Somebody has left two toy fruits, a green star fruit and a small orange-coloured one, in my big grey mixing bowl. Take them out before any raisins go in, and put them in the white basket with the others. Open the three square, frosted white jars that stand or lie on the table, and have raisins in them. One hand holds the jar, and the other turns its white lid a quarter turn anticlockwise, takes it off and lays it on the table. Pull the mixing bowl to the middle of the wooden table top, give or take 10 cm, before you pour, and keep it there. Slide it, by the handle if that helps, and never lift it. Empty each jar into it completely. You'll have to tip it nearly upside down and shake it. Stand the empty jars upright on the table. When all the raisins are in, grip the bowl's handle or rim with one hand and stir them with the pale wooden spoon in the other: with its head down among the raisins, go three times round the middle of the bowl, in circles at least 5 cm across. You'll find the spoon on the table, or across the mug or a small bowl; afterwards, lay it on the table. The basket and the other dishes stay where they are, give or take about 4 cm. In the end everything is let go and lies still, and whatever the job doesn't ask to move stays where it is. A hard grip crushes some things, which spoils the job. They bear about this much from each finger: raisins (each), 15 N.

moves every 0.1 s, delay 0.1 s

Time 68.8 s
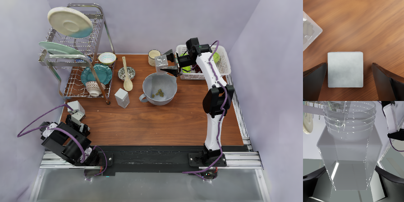C561 R510656389403520485519524405056 L403737333535569563587500451079

R502529496464501501490
R502545496465501500490
R502529495476501502490
R503494493480501503490
R503462491481501503490
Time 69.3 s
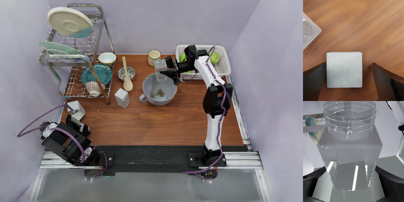C561 R509668390403519482517493402056 L403737333536569563587500451079

R503441489480502503490
R503447488479501503490
R503484487484500503490
R503514489490498504490
R503535491496497505490
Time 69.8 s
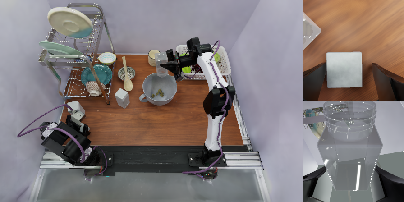C561 R510656390403519484514488402056 L403737333536569563587500451079

R502531493500497506490
R502506493504497507490
R502485492505497507490
R503473492505497507490
R503471491503497506490
